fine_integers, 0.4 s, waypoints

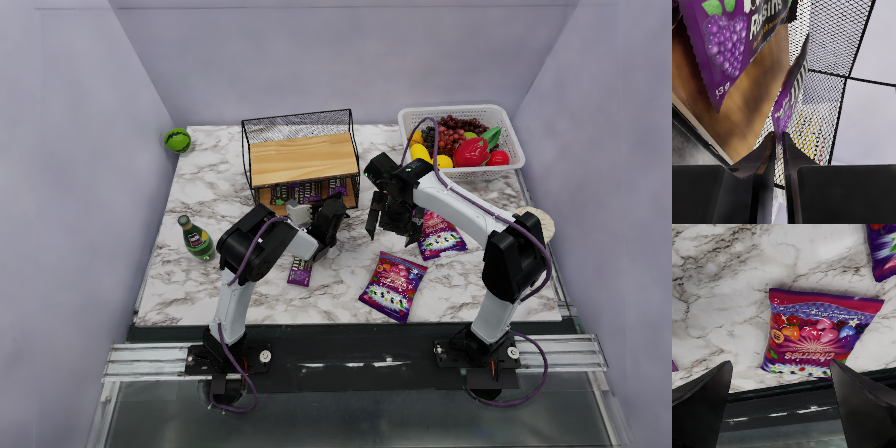R 266 -103 122, 16 -3 -99, -25 -97 -1, 80. L 445 29 52, 94 2 -33, 33 1 94, 6. Camera -180 47 954, 51 -1 -86, -2 -100 0
26628,-10281,12169,30936,-3976,2600,7966,44470,2899,5173,14401,14648,10418,558

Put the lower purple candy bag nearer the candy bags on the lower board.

26622,-10292,12167,30935,-3957,2602,8044,43930,1551,4860,14454,15082,10412,0
